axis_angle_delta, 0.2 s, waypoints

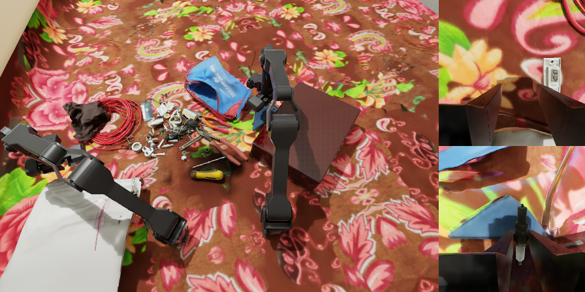R 474 -218 72, 7 -9 -99, 64 -76 11, 14. L 260 551 59, 13 4 -99, 26 -97 0, 39. Camera -145 14 844, 49 -2 -87, -8 -100 -2

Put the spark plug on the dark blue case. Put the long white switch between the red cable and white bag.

right position: 1.2 -2.4 -4.3; rotation: -0.21 -0.01 -0.98 2.6; gripper: 0.8
left position: 1.3 -5.1 0.6; rotation: -0.07 0.02 1.00 2.7; gripper: 3.8
